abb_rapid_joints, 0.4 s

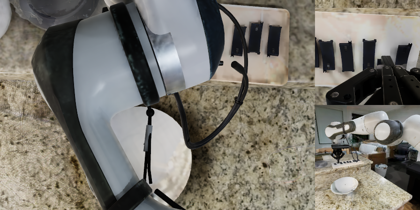R joints 15 52 8 -48 -7 103 22, 754 251 156, 5 -1 -100, 2 100 -1, 2. Camera 554 222 803, 12 1 -99, 3 -100 -1
MoveAbsJ [14.9,52.2,7.8,-47.6,-7.4,103.2,22.5], vmax, fine, tool0;
g_MoveTo 1.9;

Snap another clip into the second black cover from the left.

MoveAbsJ [14.7,51.3,7.9,-50.3,-7.3,105.1,22.8], vmax, fine, tool0;
g_MoveTo 0.8;
